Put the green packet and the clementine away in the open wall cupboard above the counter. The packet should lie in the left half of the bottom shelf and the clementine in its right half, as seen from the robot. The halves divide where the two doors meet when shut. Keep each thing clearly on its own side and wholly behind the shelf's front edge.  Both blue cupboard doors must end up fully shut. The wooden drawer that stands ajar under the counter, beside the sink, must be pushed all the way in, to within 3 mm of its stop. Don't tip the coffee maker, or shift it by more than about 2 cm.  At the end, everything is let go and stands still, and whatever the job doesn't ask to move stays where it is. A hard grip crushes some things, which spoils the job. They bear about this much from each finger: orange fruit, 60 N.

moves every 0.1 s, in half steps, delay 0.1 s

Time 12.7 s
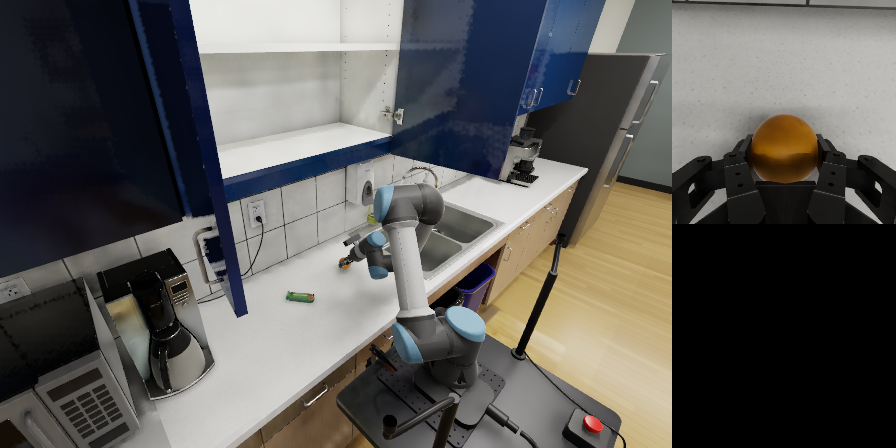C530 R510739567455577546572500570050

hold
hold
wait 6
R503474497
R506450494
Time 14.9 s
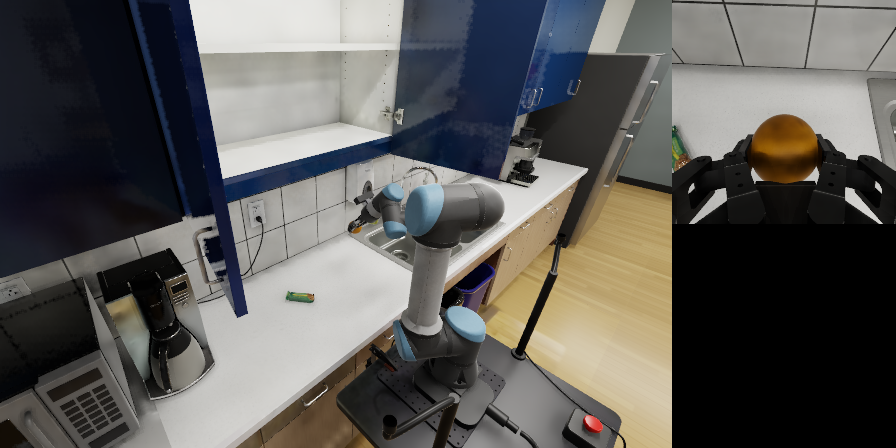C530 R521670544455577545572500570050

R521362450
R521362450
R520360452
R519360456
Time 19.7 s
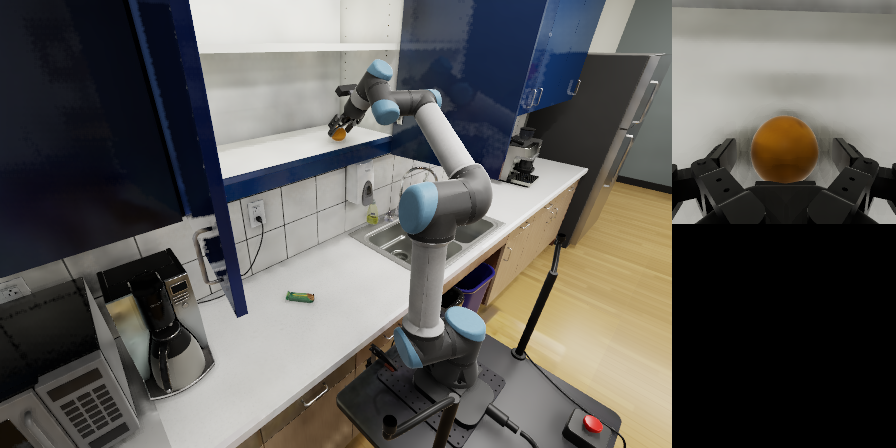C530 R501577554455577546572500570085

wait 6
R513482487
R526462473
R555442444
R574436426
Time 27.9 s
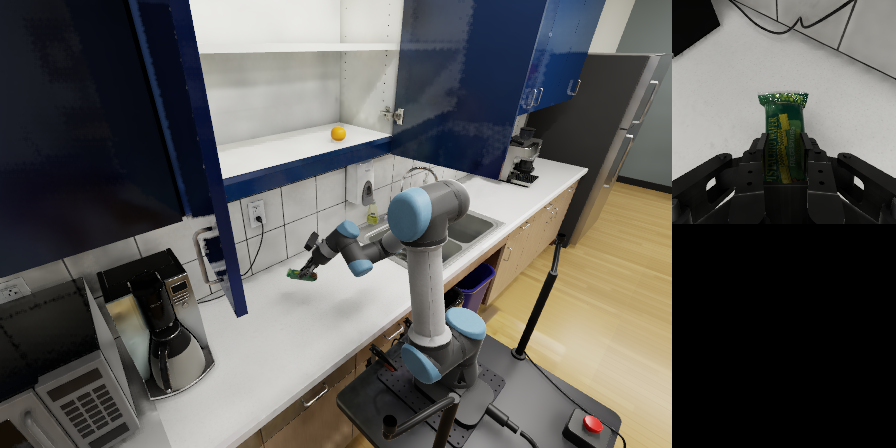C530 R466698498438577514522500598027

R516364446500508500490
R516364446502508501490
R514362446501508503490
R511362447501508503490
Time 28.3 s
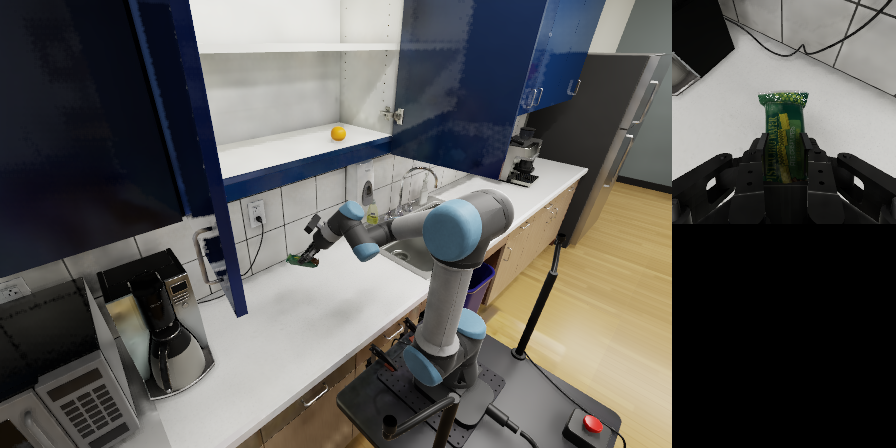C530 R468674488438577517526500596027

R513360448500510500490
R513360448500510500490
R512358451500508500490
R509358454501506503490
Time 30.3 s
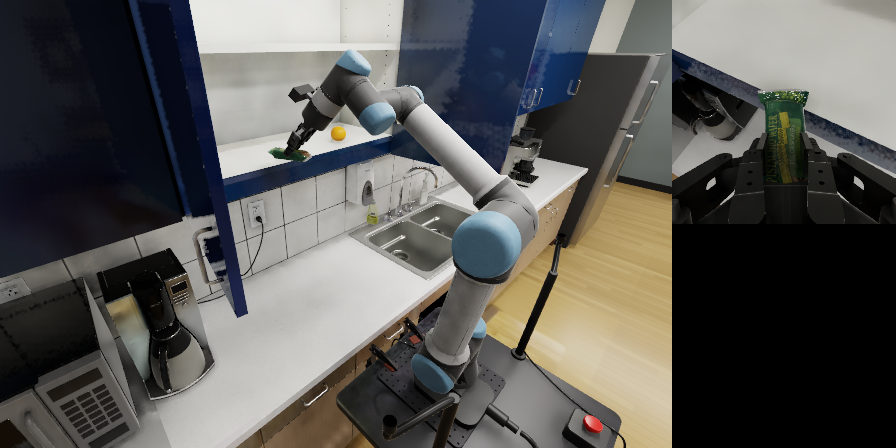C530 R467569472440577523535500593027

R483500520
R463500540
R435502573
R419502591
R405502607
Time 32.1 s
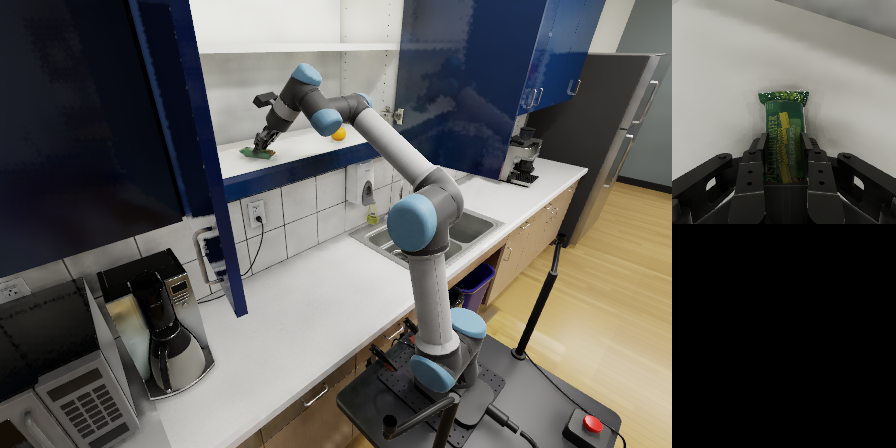C530 R437578503440577523536500593027

R500498500499502502531
R500498500500502500531
R500500500500500500524
R500500500500500500513
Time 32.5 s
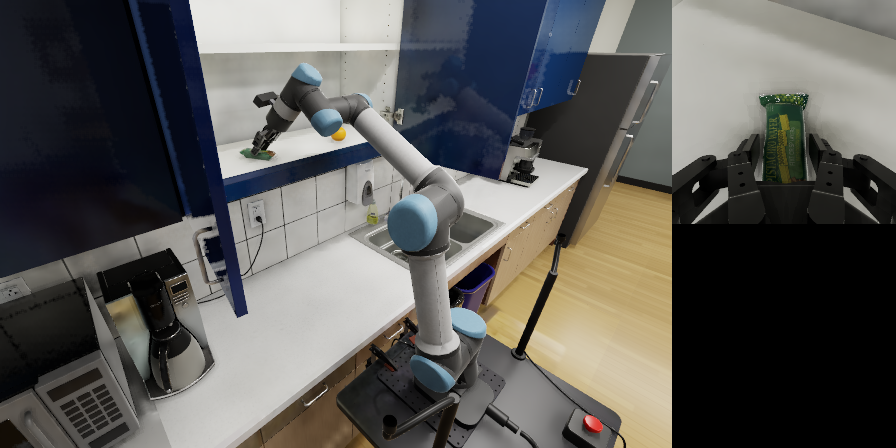C530 R437578503440577523536500593051

hold
hold
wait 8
R517482493
R534462486
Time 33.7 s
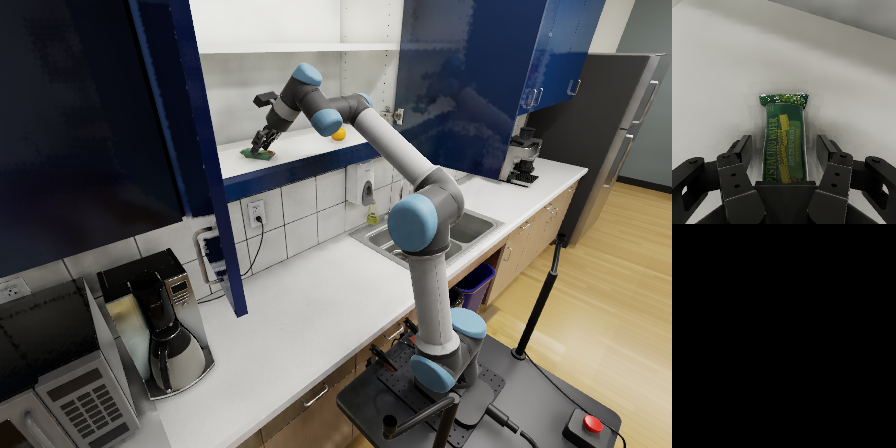C530 R437578503440577523536500593058

R573442472
R597436461
R628456450
R638482447
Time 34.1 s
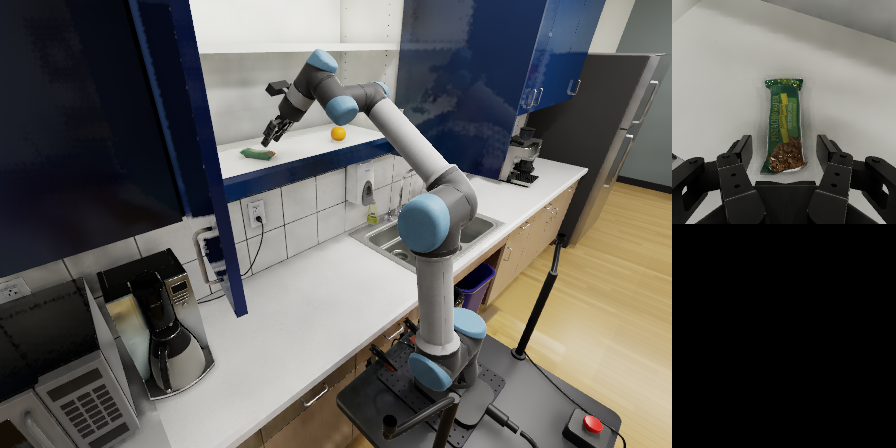C530 R450568497440577523536500593058

R644502441501500503500
R639506437503500505500
R585534417511502523500
R530558398520506541500
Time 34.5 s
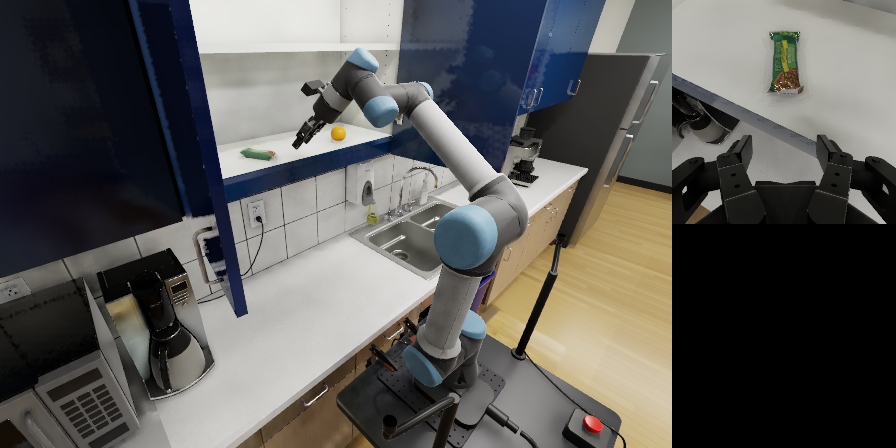C530 R475569486438575524537500593058

R467582392526508555500
R442578396526508560500
R424584399526506560500
R425584397526506560500
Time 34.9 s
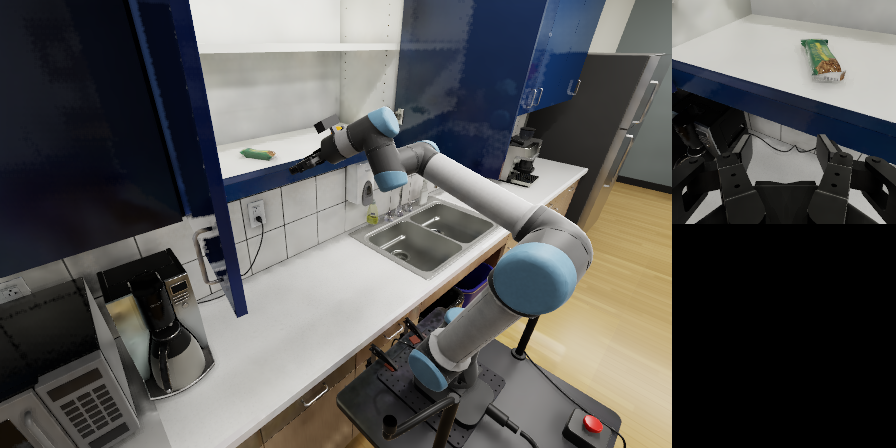C530 R470582468419546537541499591058

R429580392526506560500
R433576391526506560500
R458552425517504537500
R463548420517502537500
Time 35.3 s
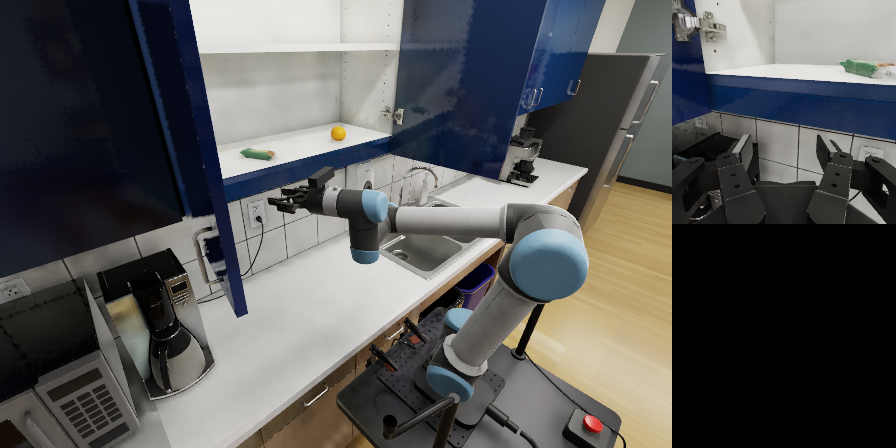C530 R457596449411507545545499589058

R463546403521502545500
R453558364528500560500
R458552361531500559500
R462546356532500557500
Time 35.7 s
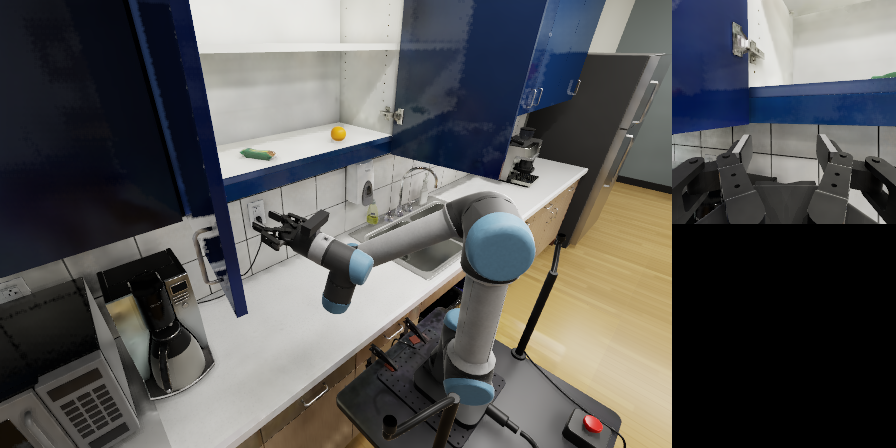C530 R450604430414474544546500589058

R464544357532500557500
R457538359528500556500
R447536362528500554500
R421522377523500544500
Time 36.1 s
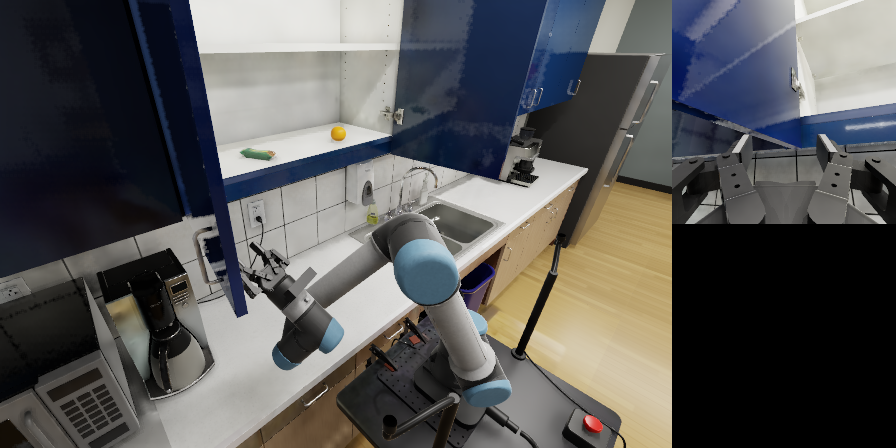C530 R442611404431437535546500589058

R402514391520500536500
R384498406514500528500
R379492413513500523500
R412452441509500516500
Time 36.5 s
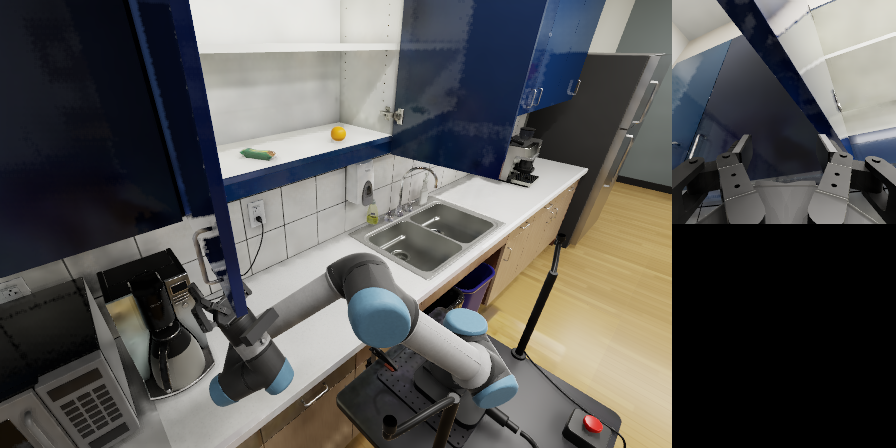C530 R424612385448419527546500589058

R449416464507500511500
R487410489
R499428497
R508462503
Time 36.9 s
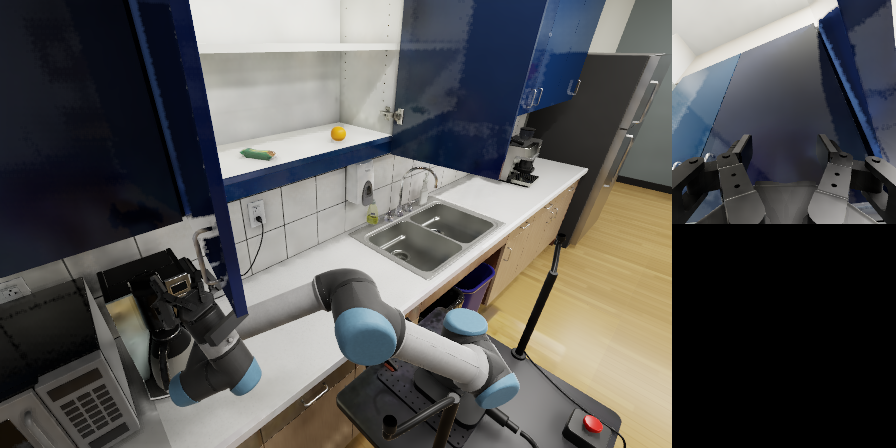C530 R414600378453415524546500589058

R506482502
R502496501
R502496501
R502496501
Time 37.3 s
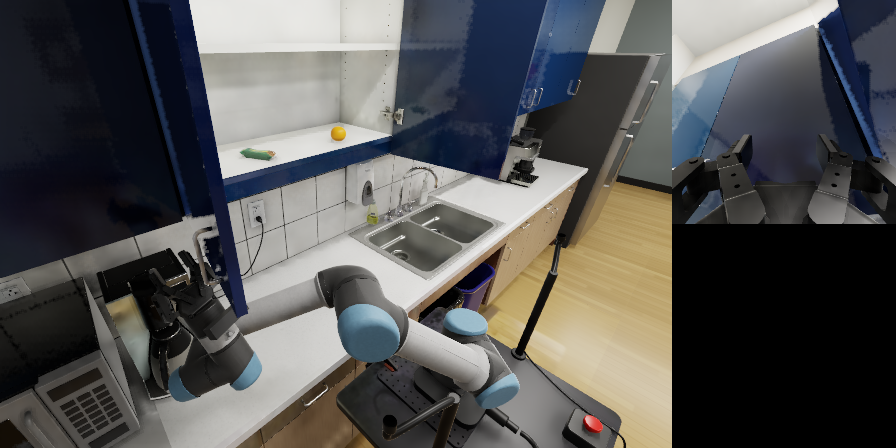C530 R415597379453415524546500589058

hold
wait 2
R516498510
R530498518
R540498526
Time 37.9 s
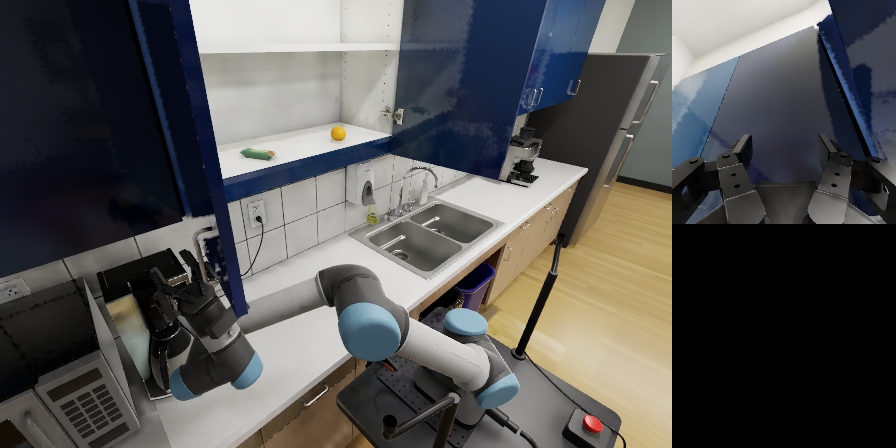C530 R416596379453415524546500589058

R540498526
R552498532498502499500
R563498538
R579496548499504502500
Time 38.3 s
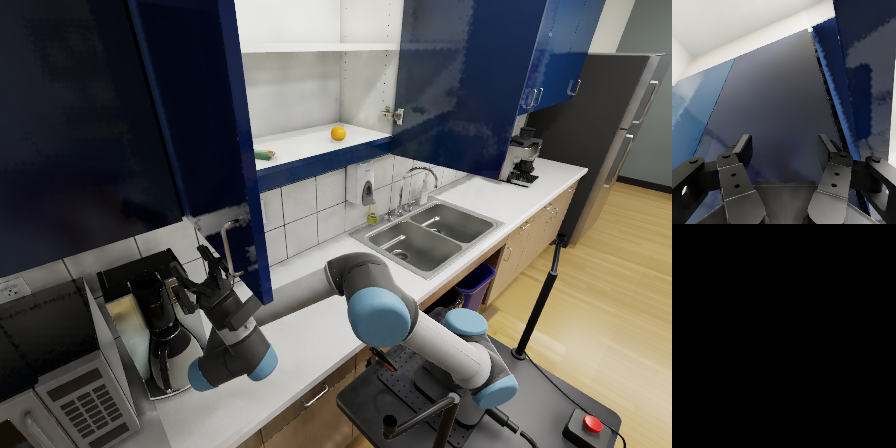C530 R424596384452415524546500589058

R585496550499504502500
R587496556499506502500
R583498560500506500500
R578498570500508500500
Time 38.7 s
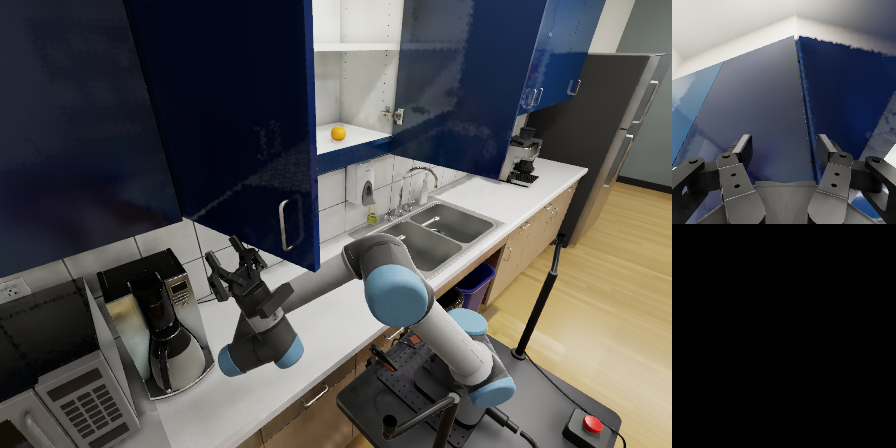C530 R437596392453415526548500588058

R500500500500500500500
R500500500500500500500
R449506456
R449494451499494504500
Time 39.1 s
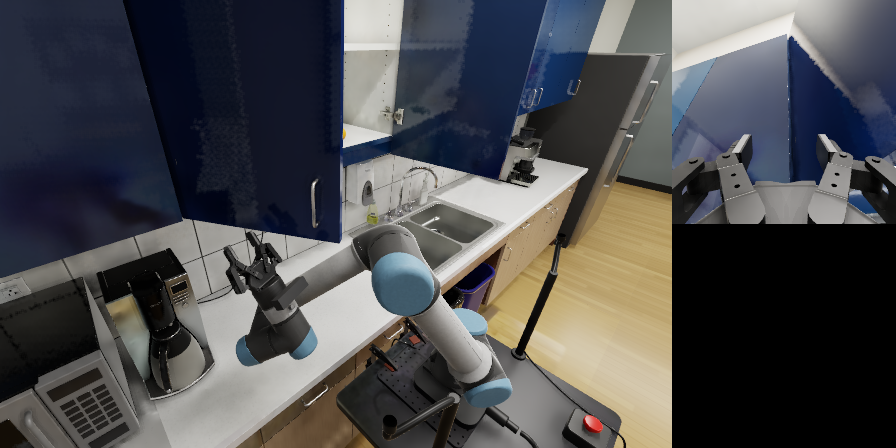C530 R441597397453416526550499587058

hold
hold
hold
hold
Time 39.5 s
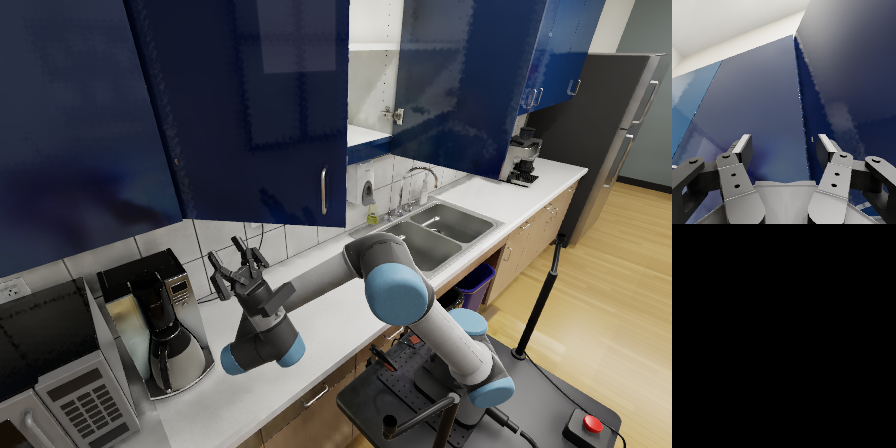C530 R438597394453416526549500587058

hold
hold
hold
hold
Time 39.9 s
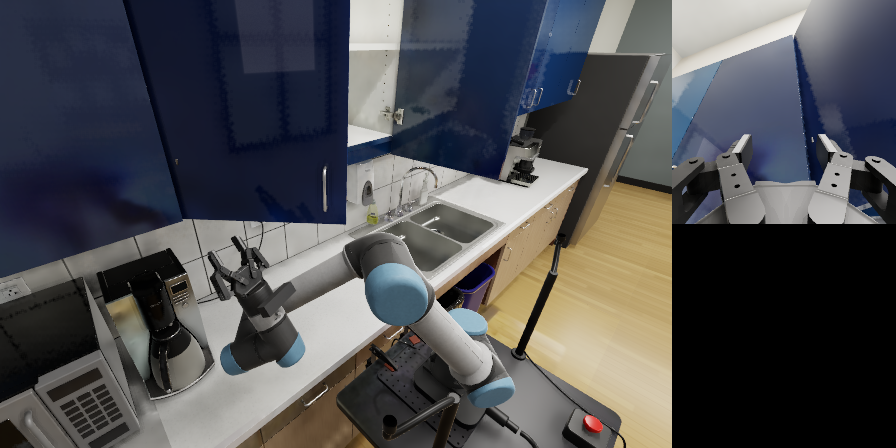C530 R438597394453416526549500587058

R518502516500502500500
R538500532500504500500
R564498555502506501500
R576496563502508501500
R583496572500508500500
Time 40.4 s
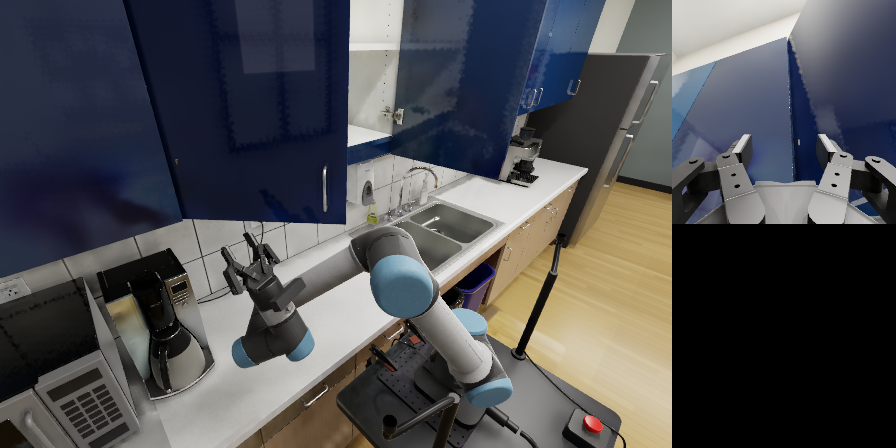C530 R445597400454416527551500586058

R584496570500508500500
R574496567500508500500
R563496563501508503500
R543496554499506502500
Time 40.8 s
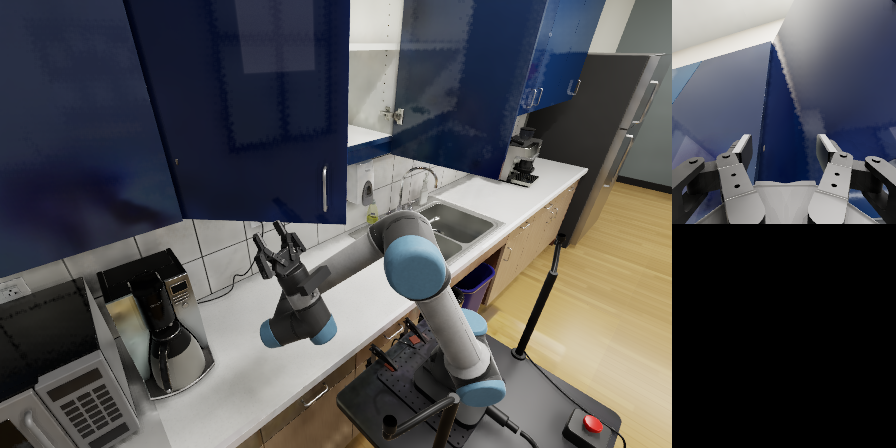C530 R459597412455415529555500583058

R530498548500506500500
R518498542
R515500543500506500500
R514500545
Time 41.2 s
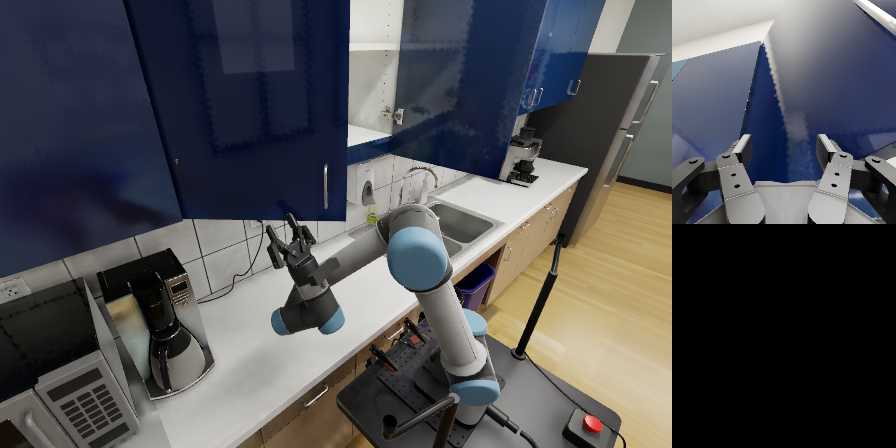C530 R464596421457415531558500581058

R516500547500506500500
R516498552500508500500
R516498554500510500500
R515498556500508500500
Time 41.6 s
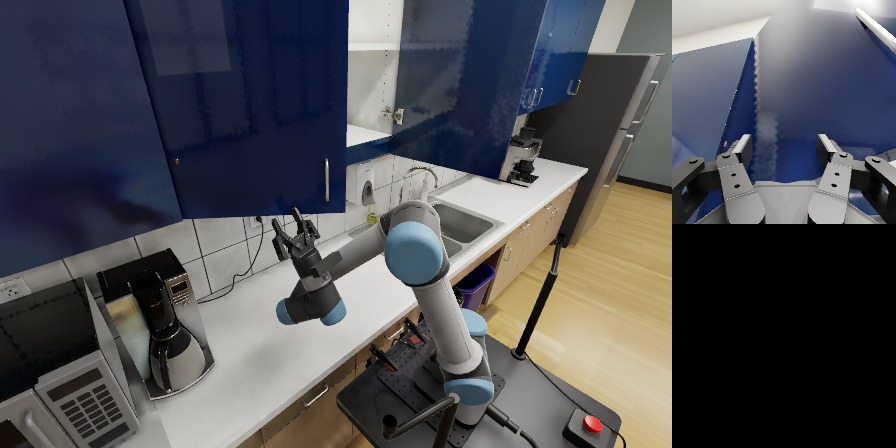C530 R467596430458415533561500579058

R513500557502508501500
R510500558502508501500
R509500562500508500500
R506500565500508500500
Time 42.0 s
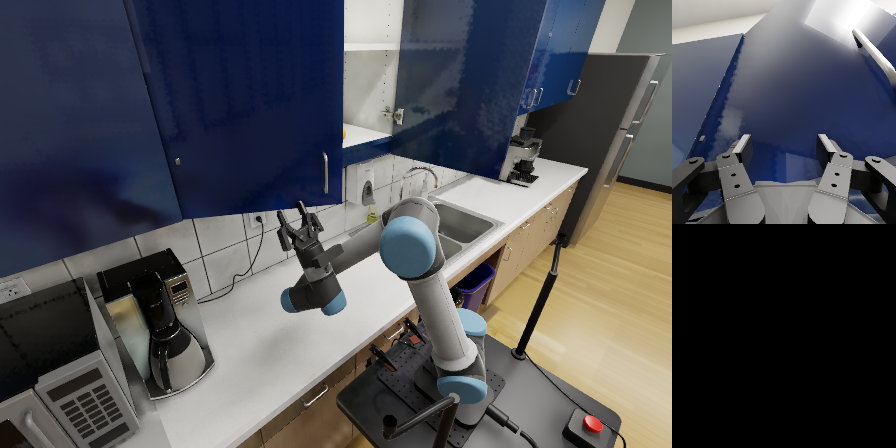C530 R469596440460415534565500576058

R503500566500508500500
R499500565501508498500
R497500565499508497500
R495502566501508498500
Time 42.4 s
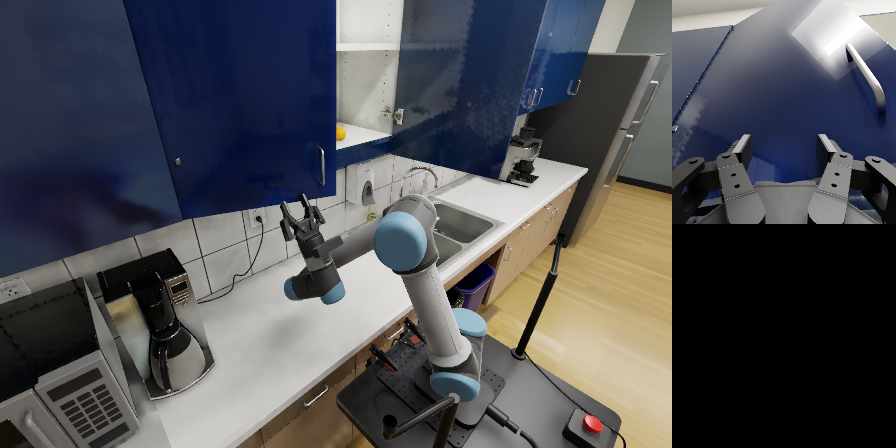C530 R469596452462415536569500573058

R493502565500508500500
R489504564500506500500
R488502561498506499500
R485502558500506500500
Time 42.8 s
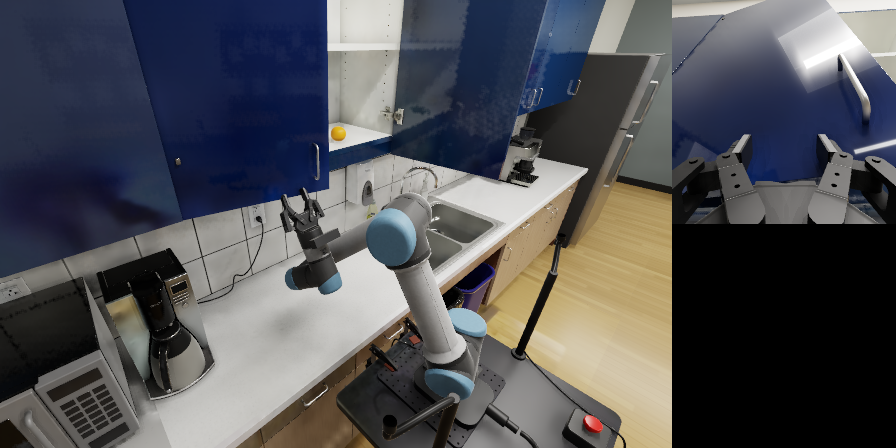C530 R468596463463415538572500570058

R485502556500506500500
R482504553501506498500
R481504551499506497500
R480502546
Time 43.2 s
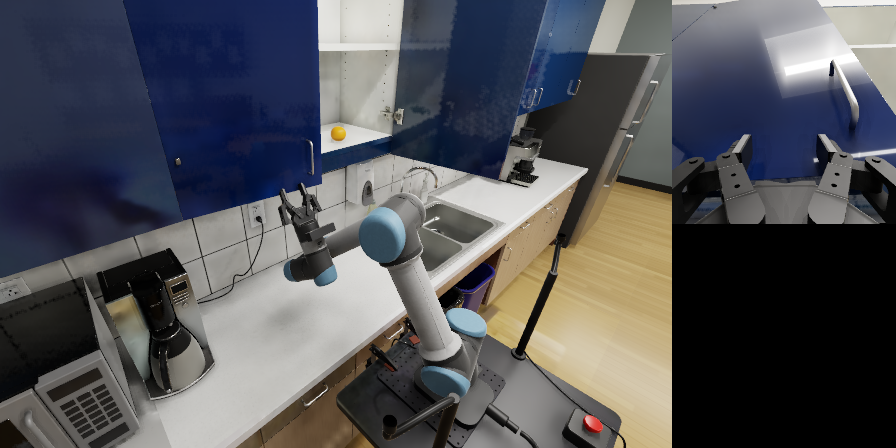C530 R465596472465415539574500567058

R483502545500504500500
R490502530
R495504515
R499504504
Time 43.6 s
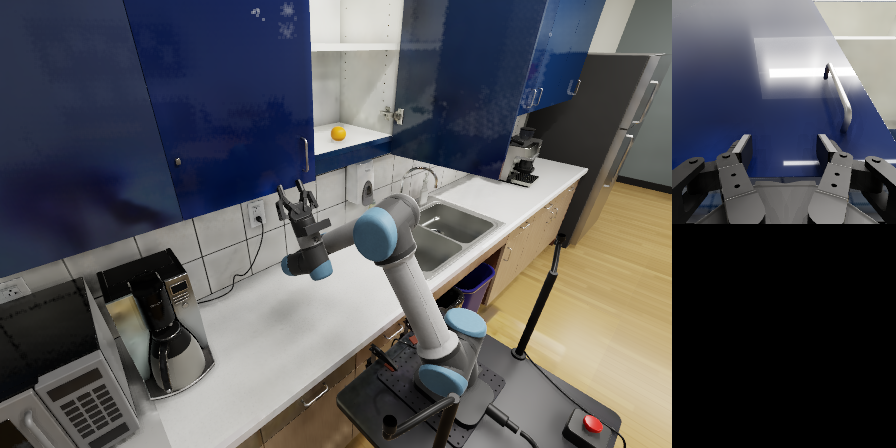C530 R463596479466415540576500565058

R499502504
R499502504
R499502504
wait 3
R525508500498502499500
R551516500
R592524501500506500500
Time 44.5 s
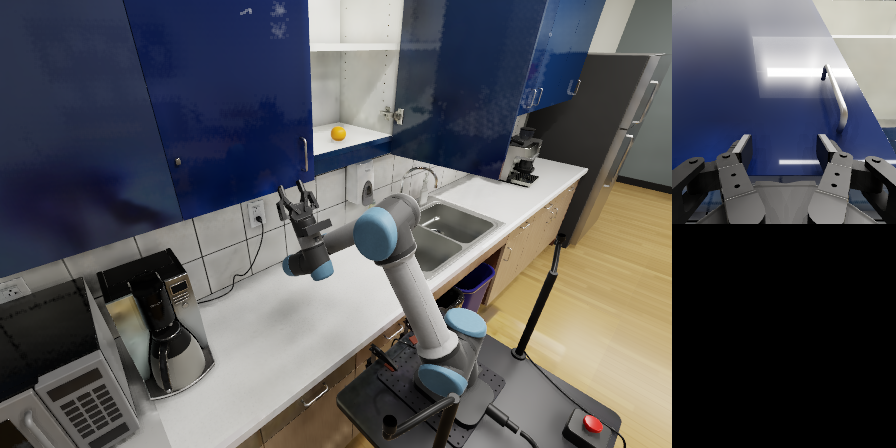C530 R465597479465415541576500565058

R617528503502508501500
R638528515502510501500
R644524525500510500500
R645516540500512500500
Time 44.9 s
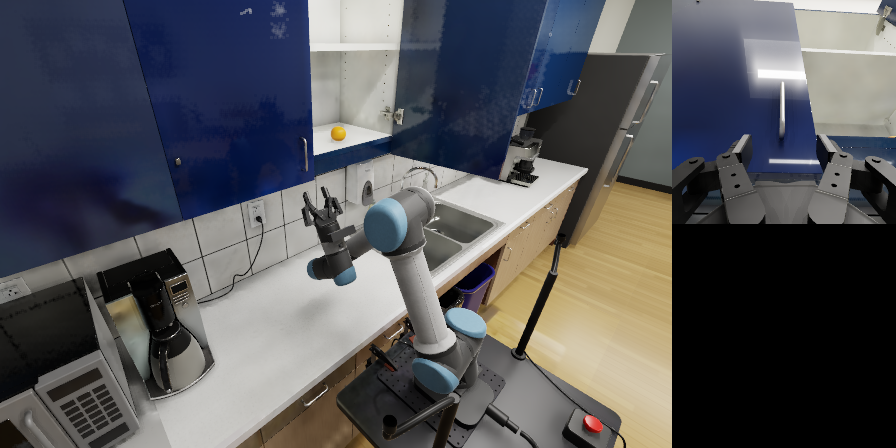C530 R486603481467416542579500561058

R642512548500514500500
R640510555500514500500
R640510555500514500500
R640510555500514500500
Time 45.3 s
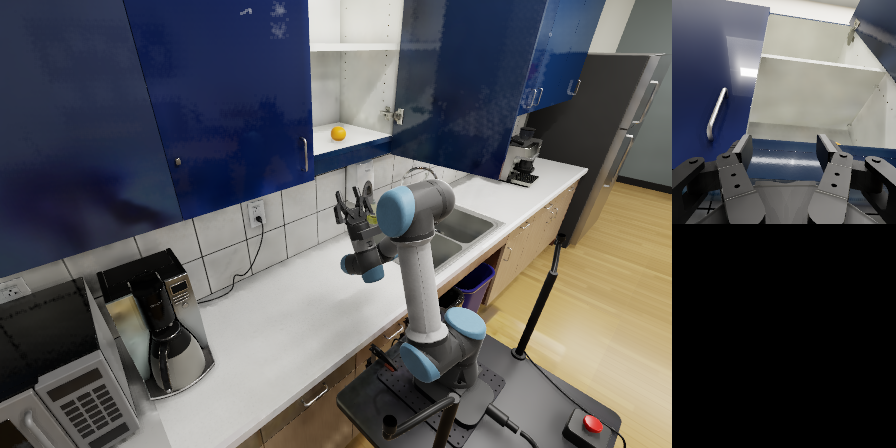C530 R512606491470416546584500554058

R640510555499514502500
R640510555500514500500
R640510555500514500500
R637510557500514500500
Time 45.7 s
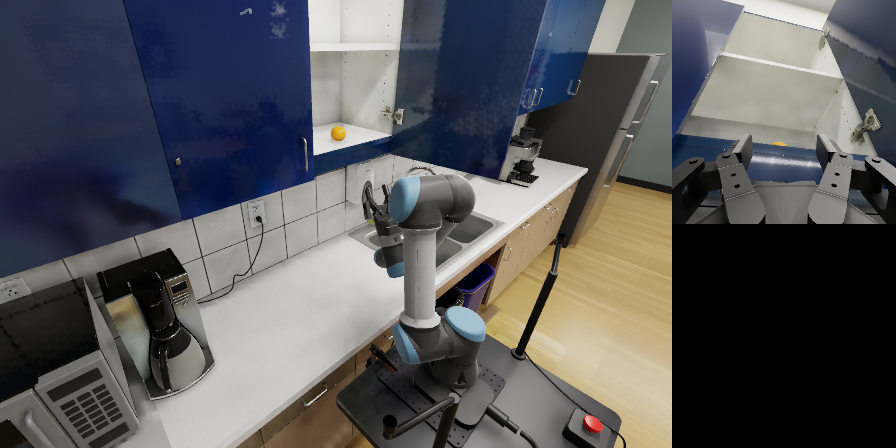C530 R537608502475416549589500546058

R637512557500514500500
R635512556500514500500
R635512556500514500500
R635512556500514500500
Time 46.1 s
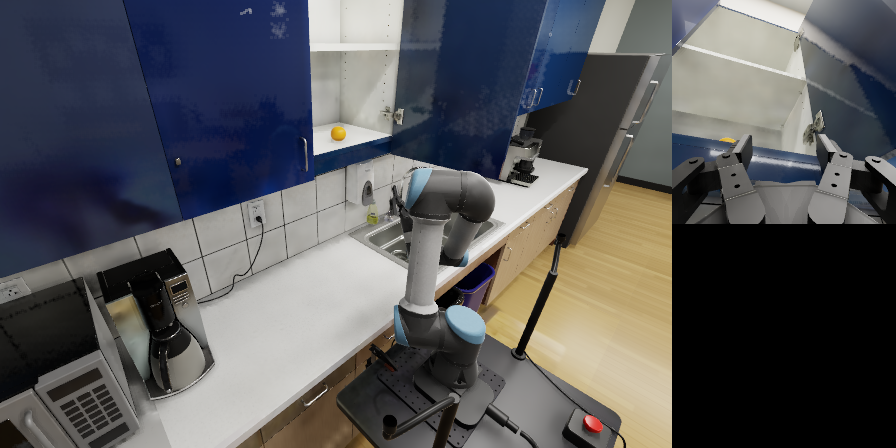C530 R563611513479417551593500538058

R637512557501514498500
R633510564501514498500
R630508571500512500500
R619502586502506501500
